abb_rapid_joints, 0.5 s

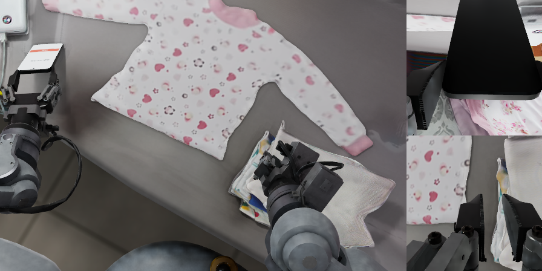R joints -25 58 -39 128 110 -7 80, 366 37 153, 47 31 -83, 1 -94 -35, 17. L joints -3 5 104 -119 99 42 48, 310 542 102, 75 46 -47, -52 85 1, 70. Camera 152 65 1149, 19 10 -98, 47 -88 0
T_ROB_R: MoveAbsJ [-24.7,57.6,-39.5,127.5,110.1,-6.8,80.4], vmax, fine, tool0;
T_ROB_R: g_MoveTo 17.3;
T_ROB_L: MoveAbsJ [-3.1,5.4,103.7,-118.6,99.4,41.6,48.1], vmax, fine, tool0;
T_ROB_L: g_MoveTo 70.3;

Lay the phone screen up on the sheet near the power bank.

T_ROB_R: MoveAbsJ [-21.3,56.6,-42.5,127.6,111.6,-4.1,79.4], vmax, fine, tool0;
T_ROB_R: g_MoveTo 18.0;
T_ROB_L: MoveAbsJ [-43.9,9.5,143.3,-115.3,106.5,40.6,47.7], vmax, fine, tool0;
T_ROB_L: g_MoveTo 54.2;
